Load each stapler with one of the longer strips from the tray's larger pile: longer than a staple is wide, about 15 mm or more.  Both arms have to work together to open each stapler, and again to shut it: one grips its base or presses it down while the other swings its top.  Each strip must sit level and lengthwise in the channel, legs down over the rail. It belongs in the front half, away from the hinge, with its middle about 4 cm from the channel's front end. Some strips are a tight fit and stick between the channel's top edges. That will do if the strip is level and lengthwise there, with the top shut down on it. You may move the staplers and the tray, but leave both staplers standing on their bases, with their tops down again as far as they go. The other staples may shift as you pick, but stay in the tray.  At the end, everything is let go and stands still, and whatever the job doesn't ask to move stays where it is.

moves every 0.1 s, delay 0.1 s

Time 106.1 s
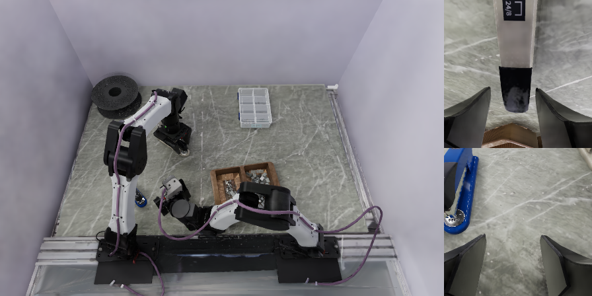C559 R449729344434523571573498568061 L466730391494600496554506584051

L498503504
L498502503
L498501503
L498500502
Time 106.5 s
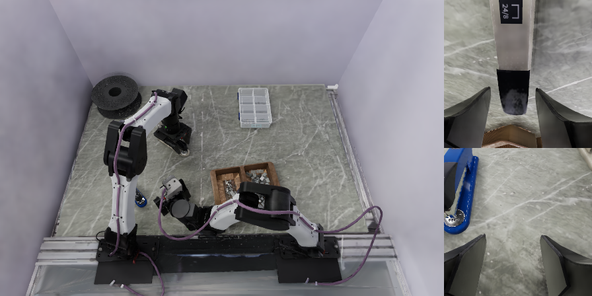C559 R449729344434523571573498568061 L466731392495600497554505584051

hold
hold
hold
hold
L500500500500500500460
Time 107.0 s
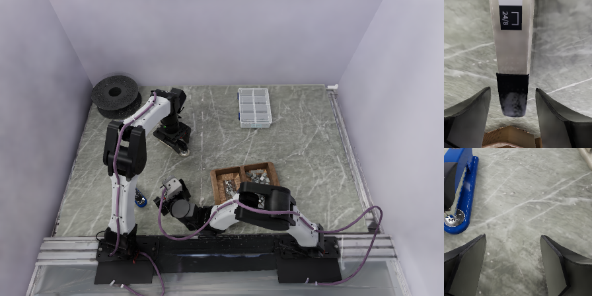C559 R449729344434523571573498568061 L465731392495600497553505584051

L500500500500500500460
L500500500500500500461
L500500499500500500474
L500500499500500500474
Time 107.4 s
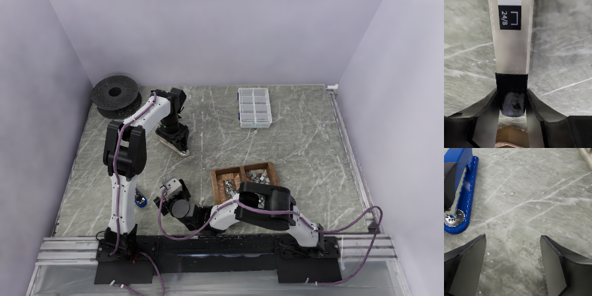C559 R449729344434523571573498568061 L466731392495600497553505584028

L500500499500500500474
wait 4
R505500495 L497490493500501500490
R511500490 L494481486500502500490
R511500491 L487481473500505500490
R511500493 L482481464500507500490
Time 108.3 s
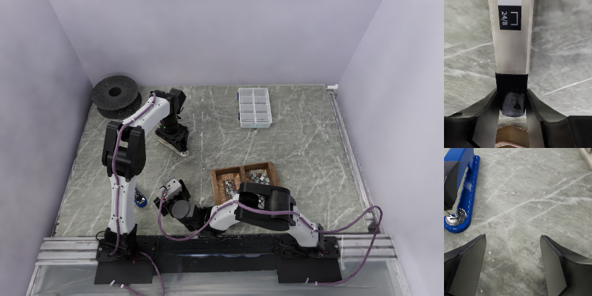C559 R450730343433523571572498569061 L465731391495600497553505584028

R508494499 L480481462501508500490
R507492501 L480481466504509499490
R507492502 L481481470506510499490
R507492501 L483482473507510498490
